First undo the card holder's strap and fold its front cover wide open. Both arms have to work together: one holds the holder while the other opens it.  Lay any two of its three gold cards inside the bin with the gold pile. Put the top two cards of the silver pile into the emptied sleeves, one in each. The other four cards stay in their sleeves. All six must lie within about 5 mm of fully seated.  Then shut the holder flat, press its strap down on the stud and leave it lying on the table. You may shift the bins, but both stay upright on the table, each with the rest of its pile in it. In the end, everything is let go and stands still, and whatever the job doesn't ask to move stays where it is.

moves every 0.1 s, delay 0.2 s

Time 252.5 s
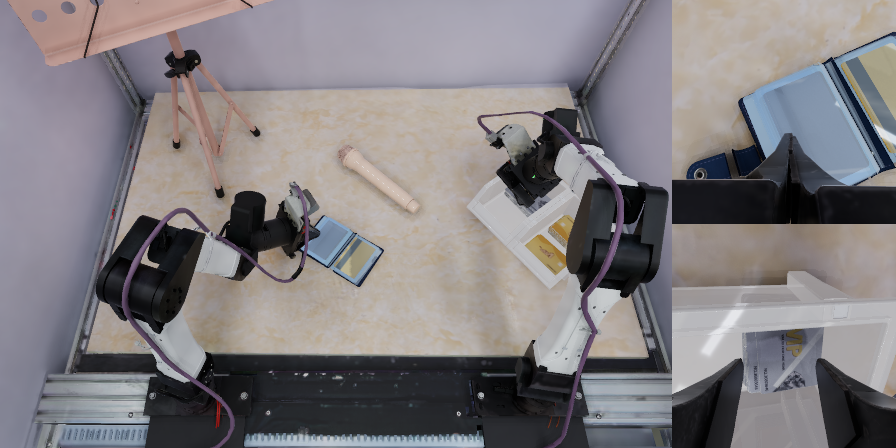C561 R601736393493592539578481560056 L484733371577544545551498414000

R499507499499499503500 L497503500
R500510499 L497503501
R500510499 L497503501
R500512499 L497503501
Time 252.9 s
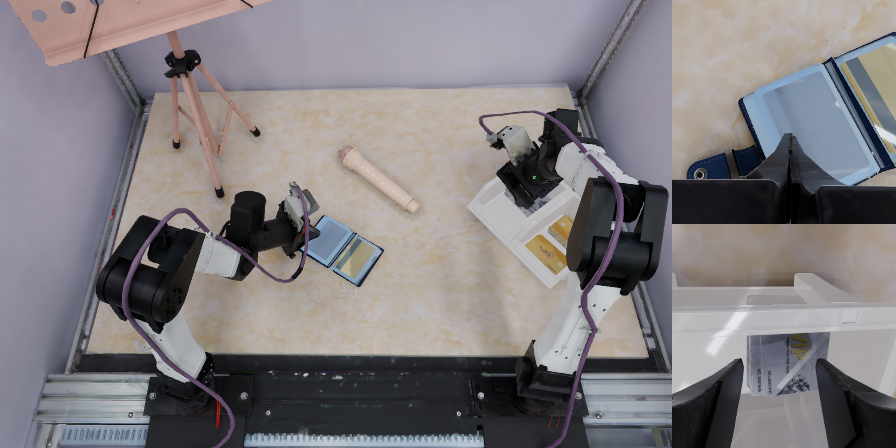C561 R600736393491592538577482561056 L484733371577544545551498414000

R500515499 L497503500
R500514499 L497503500
R500513499 L497503501
R500512498 L497503500
R500511498 L497503500
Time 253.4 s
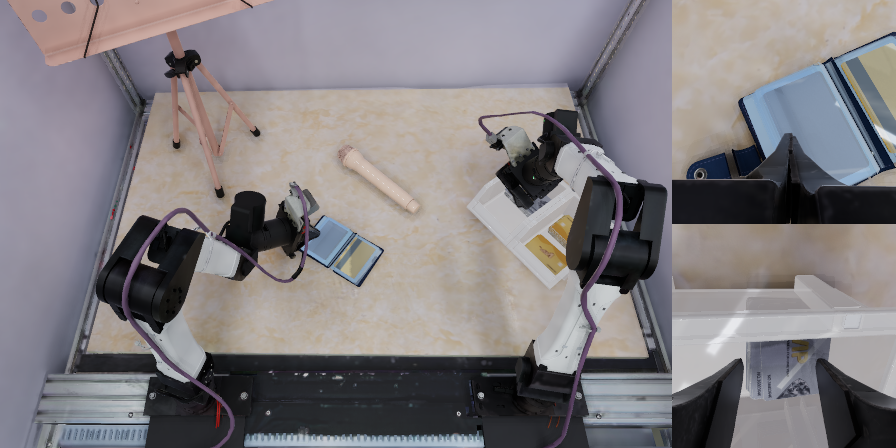C561 R600737393491592538577482561056 L484733371577544545551498414000

R500510497 L497503501
R501506498 L497503500
R501503499 L497503500
R500503498 L497503500
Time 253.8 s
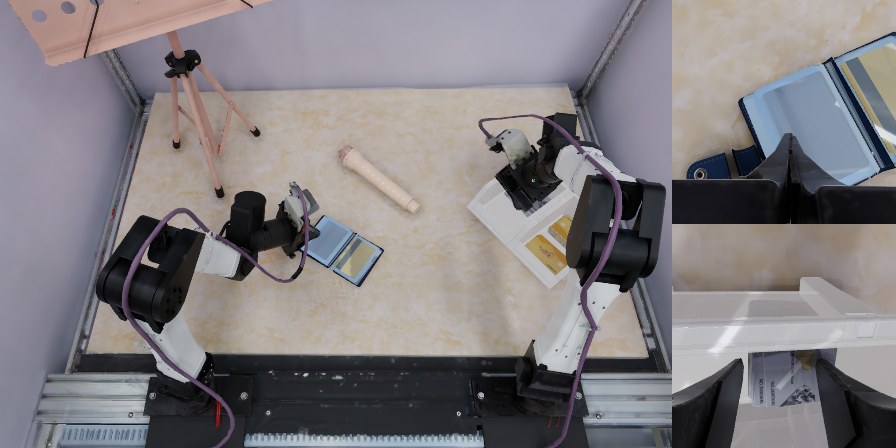C561 R600739393490592538577483561056 L484733371577544545551498414000

R500503498 L497503500
R500502498 L497503501
R500502498 L497503500
R500502498 L497503501
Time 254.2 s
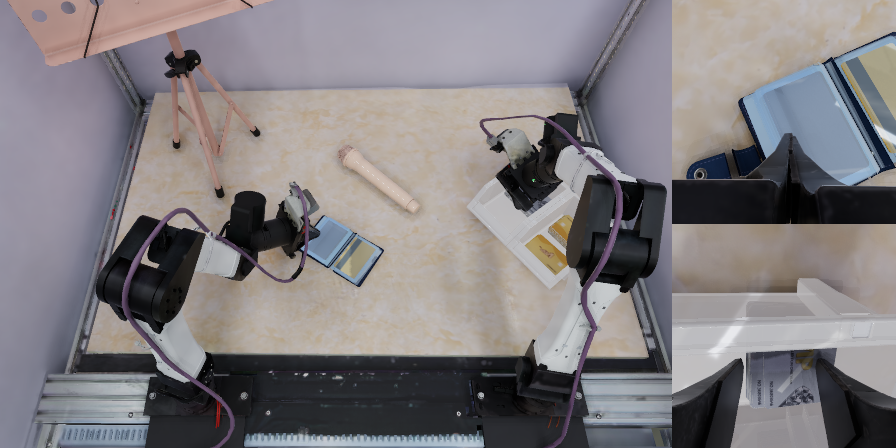C561 R600739393490592538577483561056 L484733371577544545551498414000

R500502498 L497503500
R500502498 L497503501
R500502498 L497503501
R500502498 L497503501
R497502496 L497503500
R494502494 L497503501
R491501491 L497503500
R489501489 L497503500
R487501487 L497503500
R486501485496500501500 L497503500
R486501485495501501500 L497503500
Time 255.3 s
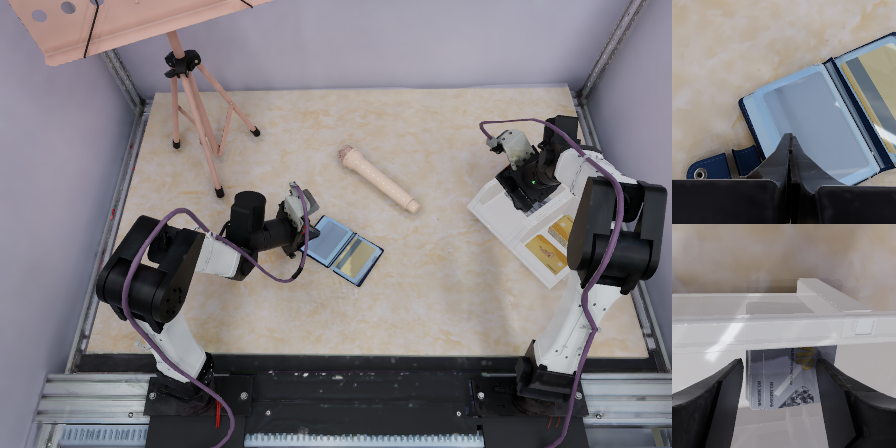C561 R600739393490591541577481561056 L484733371577544545551498414000

R484500483495501501500 L497503501
R482500482495501501500 L497503500
R481500481494501502500 L497503501
R483499484494501502500 L497503500
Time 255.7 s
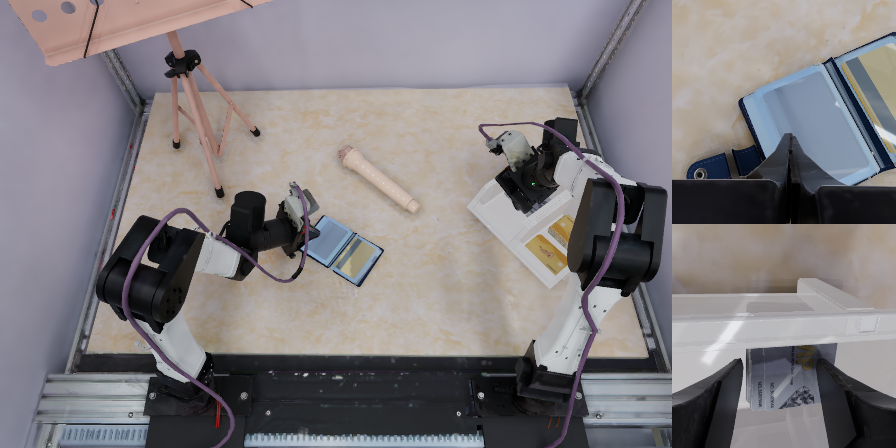C561 R600739393491590543577479560057 L484733371577544545551498414000

R485500485494501502500 L497503501
R487500486496501500495 L497503500
R487500486497501499495 L497503500
R488501486498501497492 L497503501
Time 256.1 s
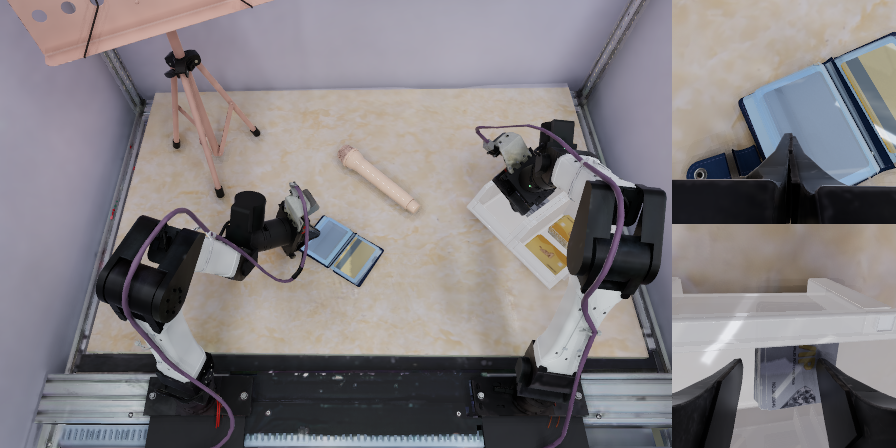C561 R599739392491590542577479560056 L484733371577544545551498414000

R489500488498501497495 L497503500
R491501489499501495492 L497503500
R492501490500501495494 L497503500
R492501490501501494491 L497503501
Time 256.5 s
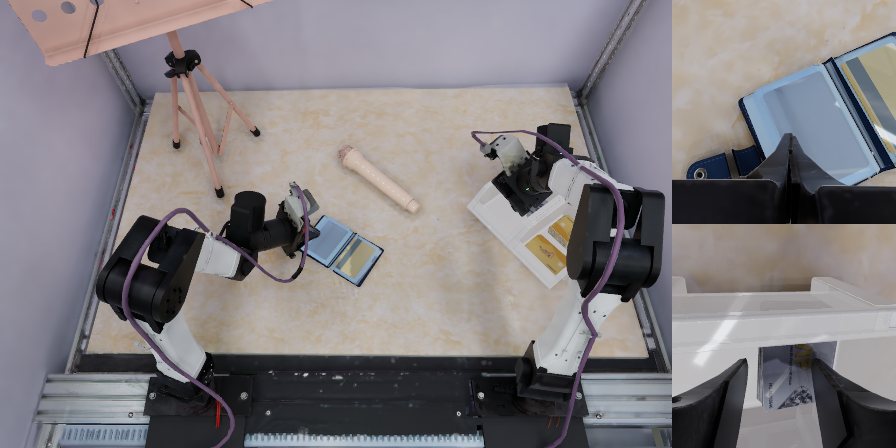C561 R599739392495589545576474560048 L484733371577544545551498414000

R492501490501501494494 L497503500
R493501491501501493492 L497503500
R494501492501501492495 L497503500
R495501493500501494500 L497503500
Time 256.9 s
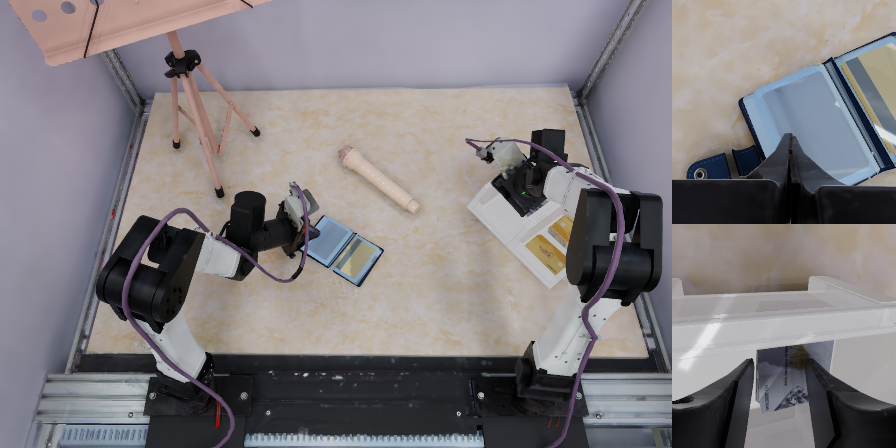C561 R598739391501587550574466558038 L484733371577544545551498414000

R495501493499501496500 L497503500
R495501493 L497503501
R495502493 L497503500
R495502493 L497503500
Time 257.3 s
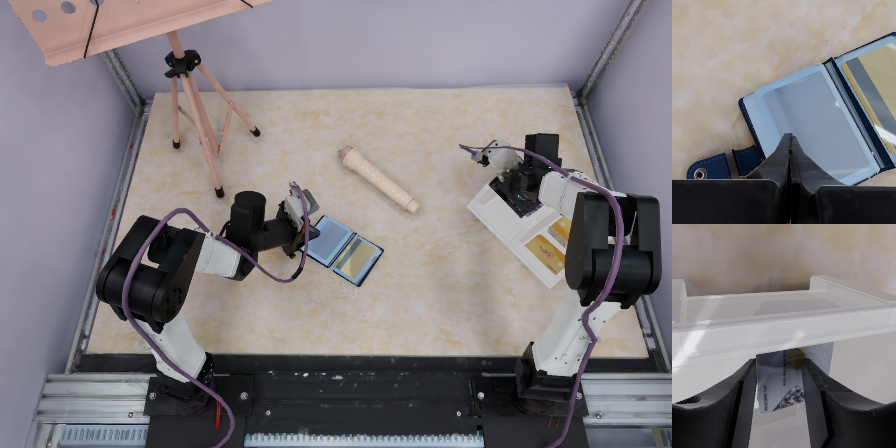C561 R598739391504586551573462557035 L484733371577544545551498414000

R495502493 L497503501
R495502493 L497503500
R495502493 L497503500
R495502493 L497503500
R495502493 L497503501
R495502493 L497503501
R495502493 L497503500
R495502493 L497503500
R495502493 L497503500
R495502493 L497503501
R495502493 L497503501
R495502493 L497503501
R495502493 L497503500
R493501494497501499466 L497503500
R491500495497501499466 L497503500
